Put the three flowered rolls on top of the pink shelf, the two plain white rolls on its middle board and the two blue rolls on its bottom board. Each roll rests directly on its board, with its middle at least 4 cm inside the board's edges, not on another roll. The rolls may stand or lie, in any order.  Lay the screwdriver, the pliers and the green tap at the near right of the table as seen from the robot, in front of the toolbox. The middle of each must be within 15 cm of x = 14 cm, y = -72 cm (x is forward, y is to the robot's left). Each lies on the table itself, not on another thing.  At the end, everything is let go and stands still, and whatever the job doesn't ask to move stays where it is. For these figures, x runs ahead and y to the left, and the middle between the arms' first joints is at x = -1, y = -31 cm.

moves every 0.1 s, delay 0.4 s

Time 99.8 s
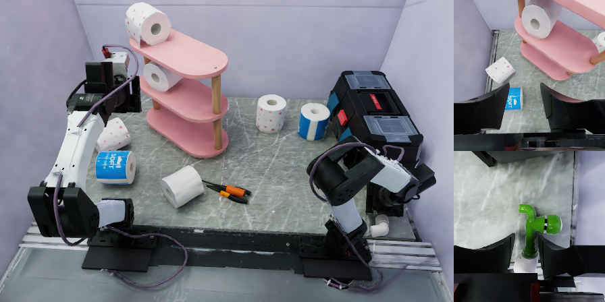C544 R619718409511583555599498484046 L429646457505542591600501495063

R497459500499501500500
R493463501499501499500
R470474506499494499500
R451480511498488498500
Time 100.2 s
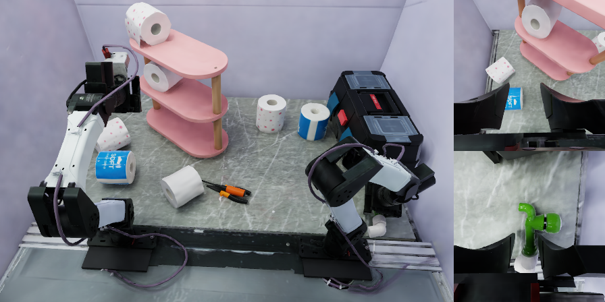C544 R617716408508584554599501484046 L429646457505542591600501495063

R431485517499478498494
R420492517498472500494
R413499513495467504495
R414500512492465506500
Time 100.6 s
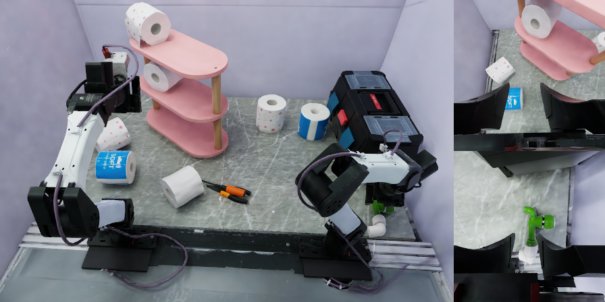C544 R613706411508582557599498489046 L429646457505542591600501495063

R417497511489465505500
R419493513489466503500
R420488519491469499500
R419484527496472497500
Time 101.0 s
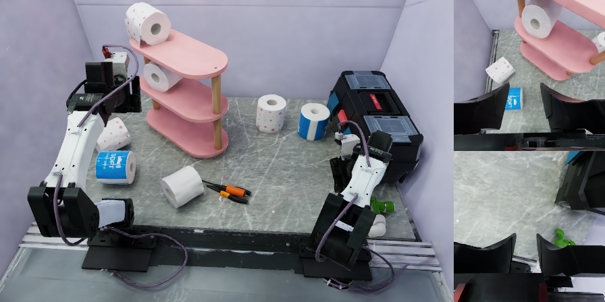C544 R587701420485579559595495531041 L429646457505542591600501495063

R417486529500476496500
R416489529503480496500
R414492526507484496500
R411493525510486496500
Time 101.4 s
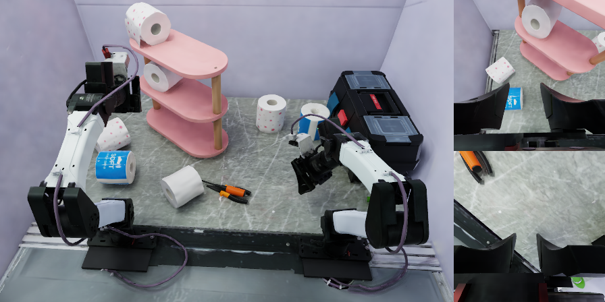C544 R558702420458585531570509571041 L429646457505542591600501495063

R417493523512490498500
R423492522513494499500
R445490518512498501500
R460488515511500501500
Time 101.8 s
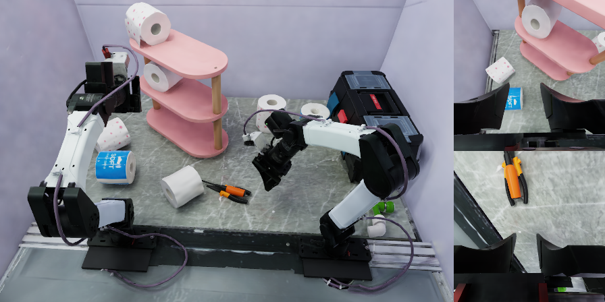C544 R531703423456589512545511589041 L429646457505542591600501495063

R479488514509502501500
R488489514508503501500
R493490513506503501500
R494490513506503501500
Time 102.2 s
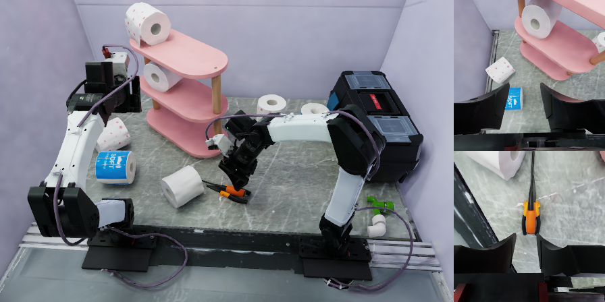C544 R509704424455589510532506594041 L429646457505542591600501495063

R494490512506503501500
R494490512506503501500
R494491510505503501500
R495494507503502501500
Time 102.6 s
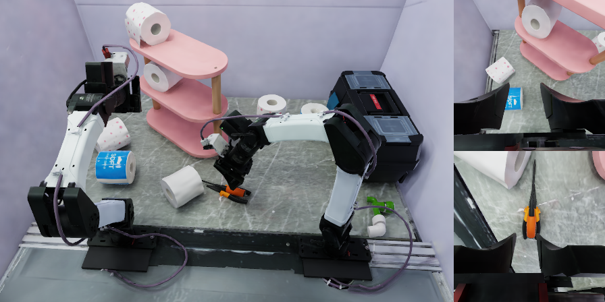C544 R506704425455589512532504595041 L429646457505542591600501495063

R498497503
hold
hold
hold
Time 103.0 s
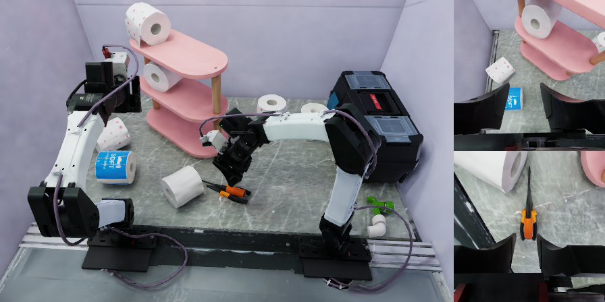C544 R505702427455588516534500594041 L429646457505542591600501495063

R497507501501500501500
R494513504502500502500
R495523504
R499534501
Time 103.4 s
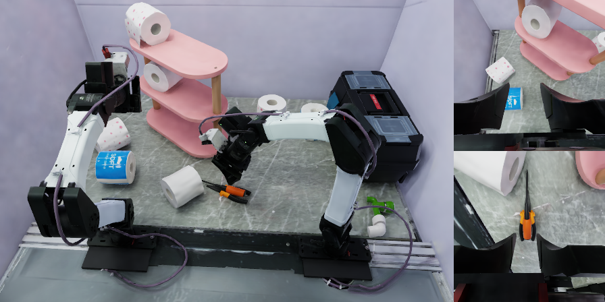C544 R505701428455587517535499594041 L429646457505542591600501495063

R504539497
R505537496
R504530496499500499500
R504525496
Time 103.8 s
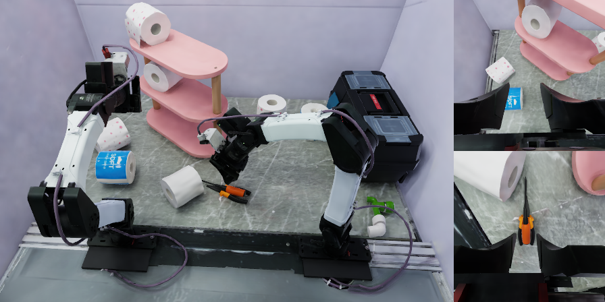C544 R502703430452586520535498594041 L429646457505542591600501495063

R505518495499500499500
R508514494498500498500
R507510494
R507509494
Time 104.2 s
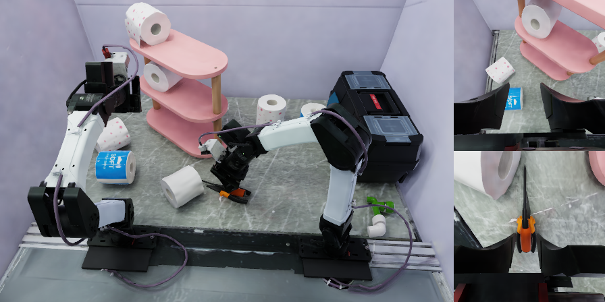C544 R503713429454587519535498594041 L429646457505542591600501495063

R509510493497500497460
R511510491497499496460
R513499490496499495474
R515488488496499495478
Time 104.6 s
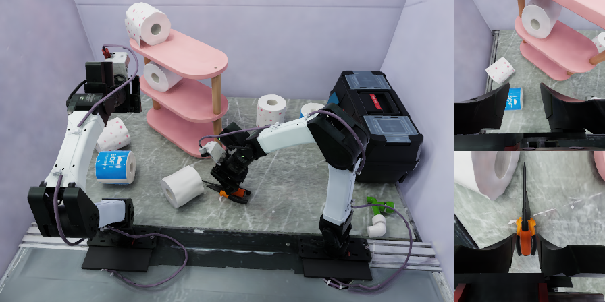C544 R503715429454587519535498594041 L429646457505542591600501495063

R512477491497499496478
R506466496500499500478
R501468499
R501476499
